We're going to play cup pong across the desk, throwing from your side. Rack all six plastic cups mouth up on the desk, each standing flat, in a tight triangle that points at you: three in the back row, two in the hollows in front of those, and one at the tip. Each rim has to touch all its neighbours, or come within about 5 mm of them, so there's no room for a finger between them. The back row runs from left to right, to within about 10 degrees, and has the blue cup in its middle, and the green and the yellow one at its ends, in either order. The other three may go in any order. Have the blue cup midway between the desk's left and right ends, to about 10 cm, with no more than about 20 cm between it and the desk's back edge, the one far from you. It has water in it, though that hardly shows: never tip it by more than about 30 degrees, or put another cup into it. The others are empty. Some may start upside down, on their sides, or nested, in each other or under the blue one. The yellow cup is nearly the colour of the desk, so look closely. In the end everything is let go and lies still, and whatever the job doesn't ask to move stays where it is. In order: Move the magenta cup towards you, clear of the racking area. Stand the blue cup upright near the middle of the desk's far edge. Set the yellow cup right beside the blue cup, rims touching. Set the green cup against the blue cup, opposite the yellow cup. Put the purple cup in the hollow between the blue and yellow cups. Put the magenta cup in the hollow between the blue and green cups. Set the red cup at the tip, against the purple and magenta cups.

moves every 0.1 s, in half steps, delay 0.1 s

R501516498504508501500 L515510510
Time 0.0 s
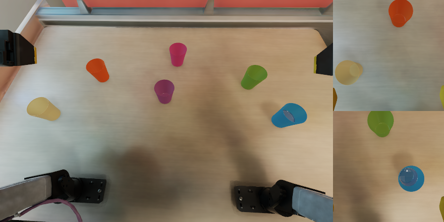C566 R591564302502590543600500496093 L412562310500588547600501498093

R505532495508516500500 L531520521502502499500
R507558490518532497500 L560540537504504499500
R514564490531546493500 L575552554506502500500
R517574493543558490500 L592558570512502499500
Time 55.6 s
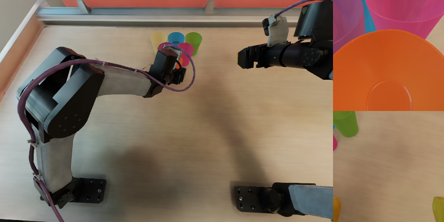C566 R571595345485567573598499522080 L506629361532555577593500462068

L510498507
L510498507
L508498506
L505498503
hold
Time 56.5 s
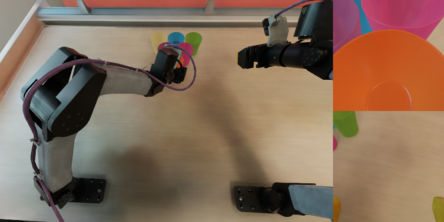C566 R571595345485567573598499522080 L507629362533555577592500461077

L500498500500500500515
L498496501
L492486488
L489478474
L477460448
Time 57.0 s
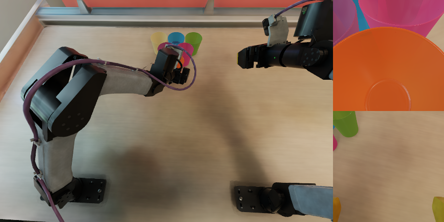C566 R571595345485567573598499522080 L507630361533556576592500461091

L469436426
L468388415507496494500
L472356414512494490500
L474348414512488490500
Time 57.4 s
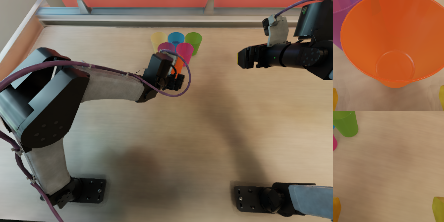C566 R571595345485567573598499522080 L500623350532558575592501460091

L468362414509484493500
L462392421503480497500
L456416423500480500500
L455446436499480502500
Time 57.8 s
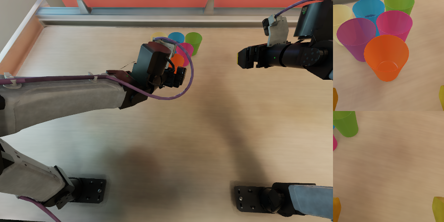C566 R571595345485567573598499522080 L499602340531552579593498464091

L460462445499484502500
L466480462499486502500
L474490472501490502500
L480492479500492500500
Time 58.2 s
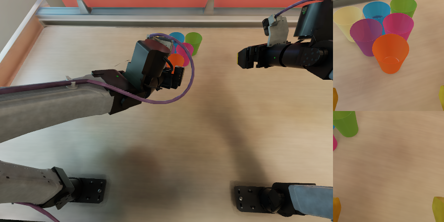C566 R571595345485567573598499522080 L496599336527554580595500468091

L482488480502492499500
L484484481504494499500
L487482483503494497500
L490482486503496497500
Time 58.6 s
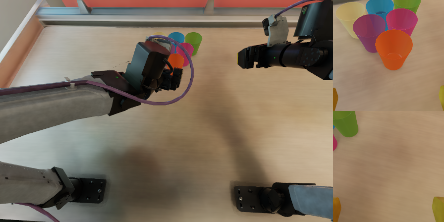C566 R571595345485567573598499522080 L495599334525555580595500469091

L494486493
L495496497
L498504499
L499506498
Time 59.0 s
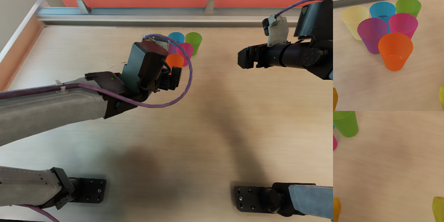C566 R571595345485567573598499522080 L494597334525553581596499471091

hold
hold
hold
hold
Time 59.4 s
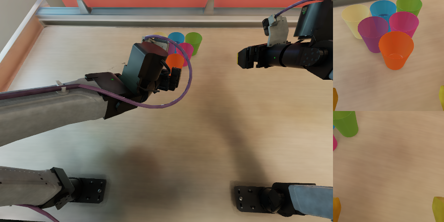C566 R571595345485567573598499522080 L493597333525553581596500471091

hold
hold
hold
hold
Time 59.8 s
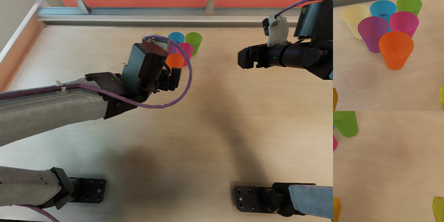C566 R571595345485567573598499522080 L493597333525553581596500471091

hold
hold
hold
hold
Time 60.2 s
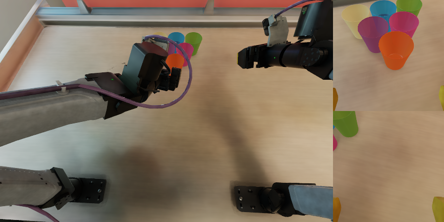C566 R571595345485567573598499522080 L493597333525553581596500471091

done
